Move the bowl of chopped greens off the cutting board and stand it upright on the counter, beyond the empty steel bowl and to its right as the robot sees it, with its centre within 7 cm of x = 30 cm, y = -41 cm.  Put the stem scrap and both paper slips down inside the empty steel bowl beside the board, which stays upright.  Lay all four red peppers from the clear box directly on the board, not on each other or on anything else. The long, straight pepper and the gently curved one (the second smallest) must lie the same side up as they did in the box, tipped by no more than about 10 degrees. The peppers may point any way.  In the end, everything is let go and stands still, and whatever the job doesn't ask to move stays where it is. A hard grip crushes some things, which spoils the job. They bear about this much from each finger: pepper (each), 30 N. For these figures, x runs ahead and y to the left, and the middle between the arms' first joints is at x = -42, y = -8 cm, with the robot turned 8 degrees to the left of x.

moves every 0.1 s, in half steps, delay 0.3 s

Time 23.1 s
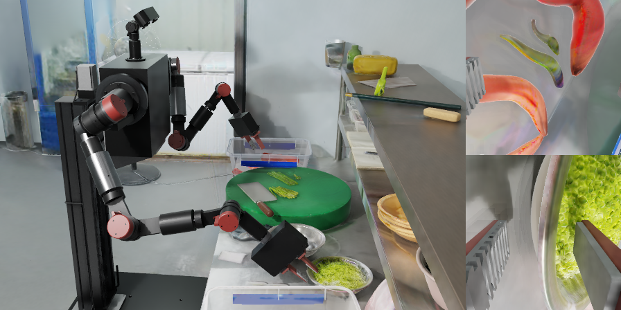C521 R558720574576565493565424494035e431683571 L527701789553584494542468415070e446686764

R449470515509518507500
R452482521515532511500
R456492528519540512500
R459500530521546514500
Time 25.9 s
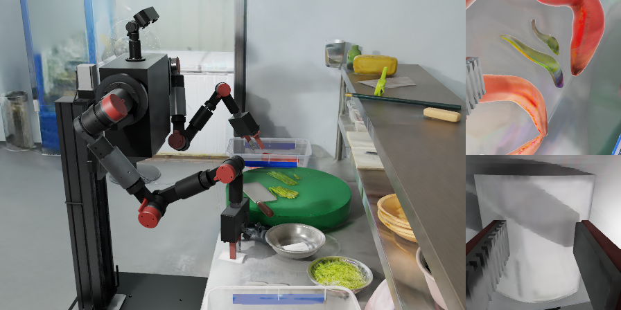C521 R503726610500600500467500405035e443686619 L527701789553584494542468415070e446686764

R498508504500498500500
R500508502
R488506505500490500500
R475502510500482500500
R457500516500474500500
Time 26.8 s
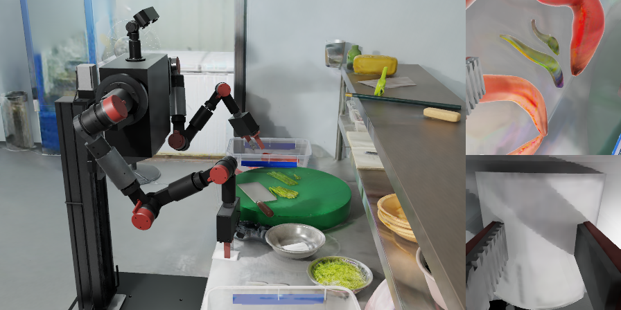C521 R496728614500600501484501401035e437688619 L527701789553584494542468415070e446686764

R496484500
R486480501499500490524
R472476503498500480524
R450486503497500468526
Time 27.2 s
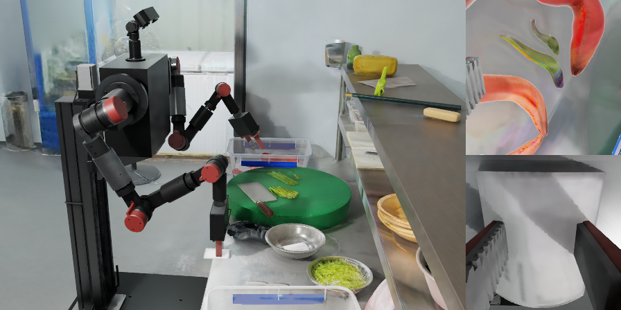C521 R491727616499600501493501400035e431690619 L527701789553584494542468415070e446686764

R436496504496500456514
R444502505497500466500
R460504504498500480500
R482502500499500490500
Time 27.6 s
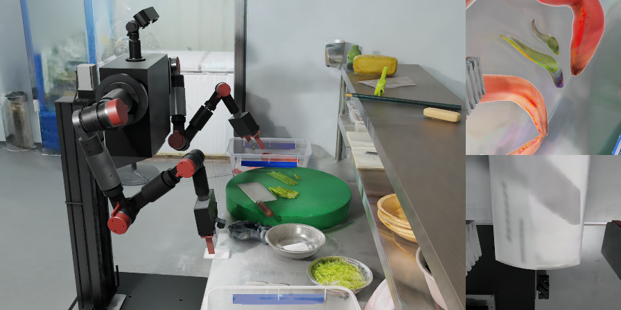C521 R484723616520598499493501400068e416693620 L527701789553584494542468415070e446686764

R494502499
R500500500
hold
hold
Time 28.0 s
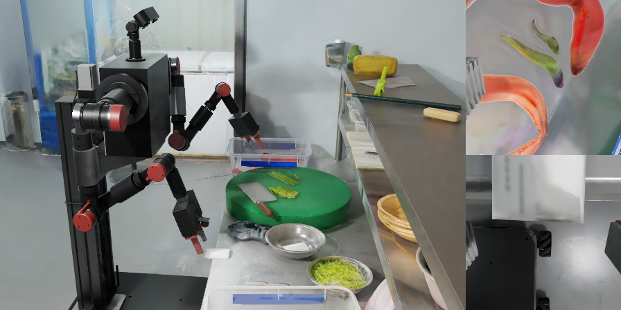C521 R477723617534594498493500400070e394692621 L527701789553584494542468415070e446686764

R498510500
R498518502
R500526502
R506532501
R514522499
R520512498
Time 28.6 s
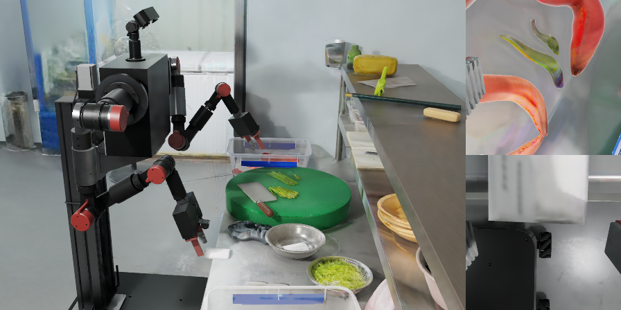C521 R477726617534594498492500400070e392692621 L527701789553584494542468415070e446686764

R518506498
R512502499
R506500501500498500495
R502500502500498500495
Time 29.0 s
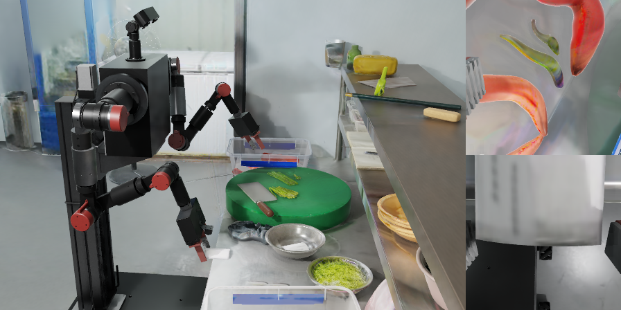C521 R480730617534594498493501400070e392692621 L527701789553584494542468415070e446686764

R500500500500500500492
R500500500500500500492
R500500500500500500492
R500500500500500500492
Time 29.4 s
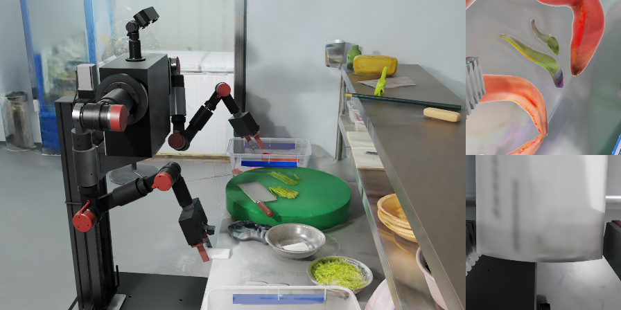C521 R481730617534594498493501400064e394692621 L527701789553584494542468415070e446686764

R500500500500500500492
R500500500500500500492
R500500500500500500492
R500500500500500500495
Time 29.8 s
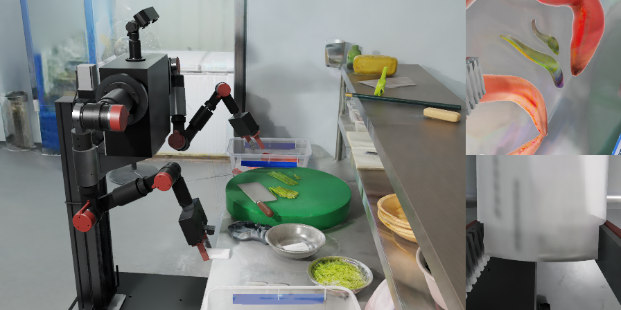C521 R481730617534594498493501400054e394692621 L527701789553584494542468415070e446686764

R500500500500500500495
R500500500500500500506
hold
hold
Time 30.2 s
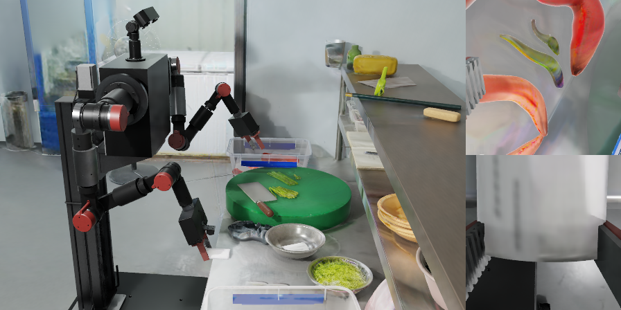C521 R481730617534594498493501400053e394692621 L527701789553584494542468415070e446686764

hold
R500488500
R500474500
R518452500500496500500
R534434501500494500500
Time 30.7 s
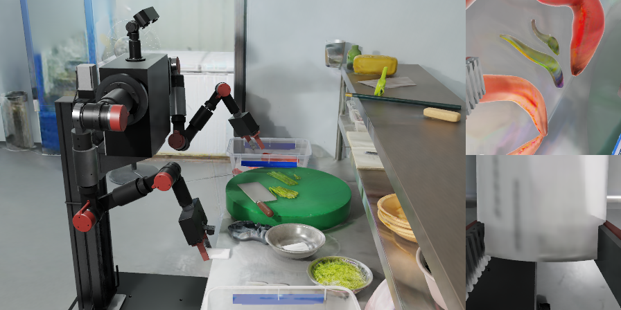C521 R481730617534594498493501400053e395692621 L527701789553584494542468415070e446686764

R564426502500490498500
R587428502500486498500
R605446502500482498500
R617466501500478500500
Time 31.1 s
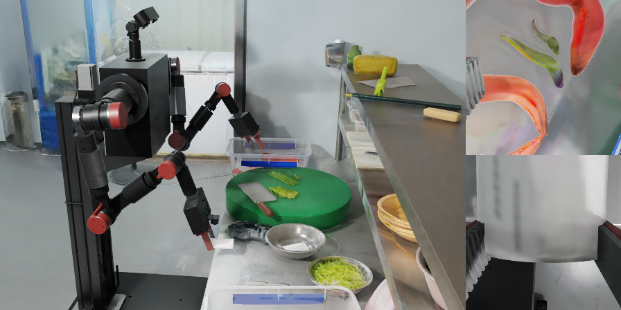C521 R487719617533594499497500400053e408693620 L527701789553584494542468415070e446686764

R623484500500478500500
R625492502502476498500
R623498502502476498500
R621500501500478500500
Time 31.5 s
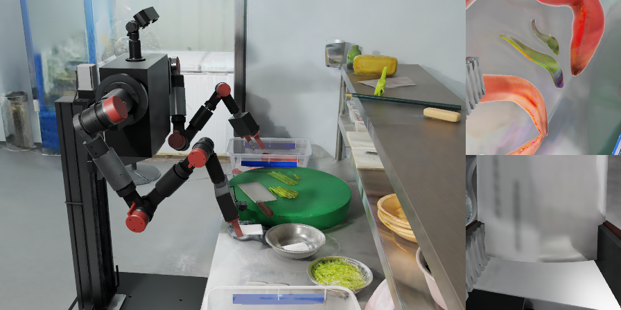C521 R510709618533594504512500401053e436689617 L527701789553584494542468415070e446686764

R597520503500484500500
R575538503500490498500
R543548504
R520550504
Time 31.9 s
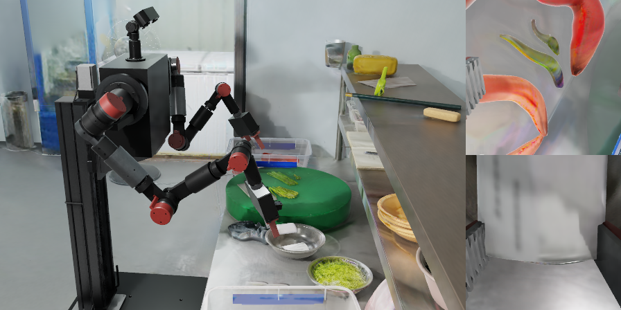C521 R536710618532594511529501404053e453681613 L527701789553584494542468415070e446686764

R506534501
R500518500
R500508500500498500517
R500502500500498500517
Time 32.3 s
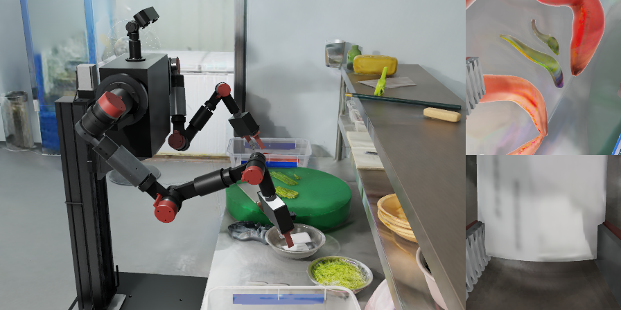C521 R544720619532594512532501405053e456679613 L527701789553584494542468415070e446686764

R500500500500500500509
hold
hold
hold
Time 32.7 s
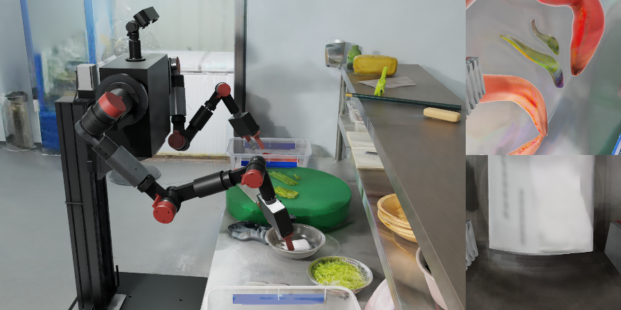C521 R544722619532594512533501406070e455679613 L527701789553584494542468415070e446686764

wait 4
R498486500 L500488500
R496474498 L500474500
R488450497500500502495 L509458487502504502476
R480428498498498504495 L517448472503508506476
R466418505495494509492 L532456451507516509475
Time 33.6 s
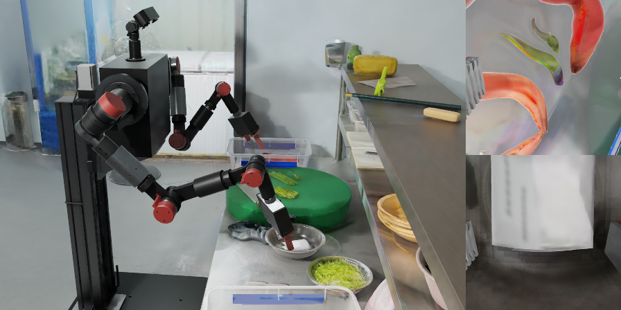C521 R543720619532594512533501406070e456679613 L526699789553585494542468415070e448686763

R451418513493490513492 L544468434509522513485
R439424518494488517492 L535480446507518509493
R434432520492486521492 L525486464505512506500
R451450517494488517492 L510496483502506504500
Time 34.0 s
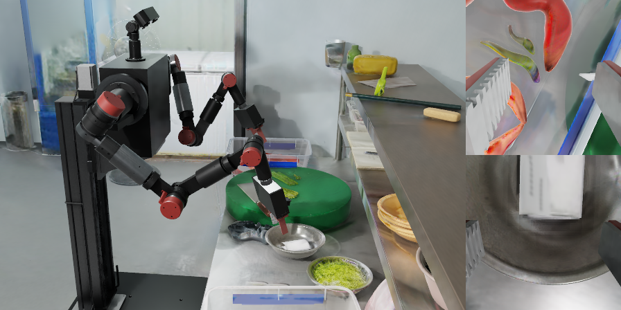C521 R537705619526596511536501407061e461675612 L531690780547588493535474410041e460681762

R469468511495492511492 L504498496
R484486505496496504492
R498496500500500500492
R500500500500500500492
